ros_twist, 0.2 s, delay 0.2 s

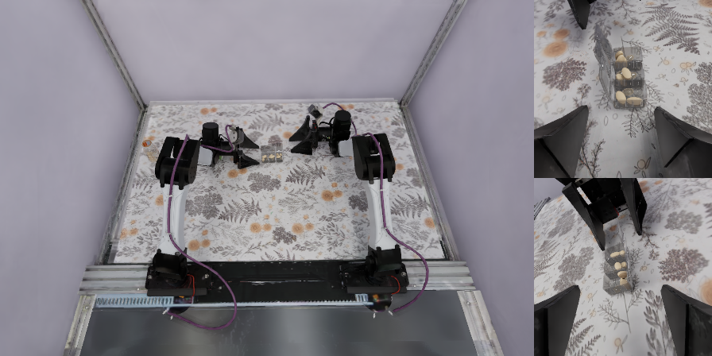R 484 -74 64, -2 100 -1, 91 1 -40, 86. L 463 67 28, 4 -99 -10, -100 -3 -6, 70. Camera -196 25 966, 51 0 -86, -1 -100 -1

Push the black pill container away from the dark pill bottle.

right_twist: {linear: {x: 0.000, y: 0.000, z: 0.000}, angular: {x: 0.00, y: 0.00, z: 0.00}}
right_gripper: {position: 0.087}
left_twist: {linear: {x: 0.001, y: -0.015, z: -0.001}, angular: {x: 0.00, y: 0.00, z: 0.03}}
left_gripper: {position: 0.070}
